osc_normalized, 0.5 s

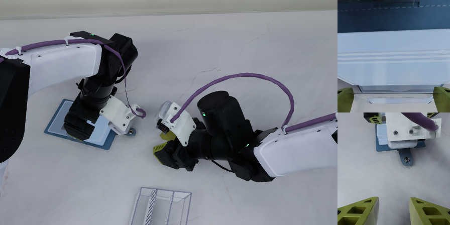R 284 1 57, 37 75 -55, 90 -44 0, 32. L 382 174 24, 14 34 -93, -94 35 -1, 85. Camera -98 -5 710, 58 -2 -82, -3 -100 0

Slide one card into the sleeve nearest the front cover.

[0.000, 0.000, 0.000, 0.000, 0.000, 0.000, 0.33, 0.022, 0.043, -0.005, -0.007, 0.003, -0.002, -0.72]
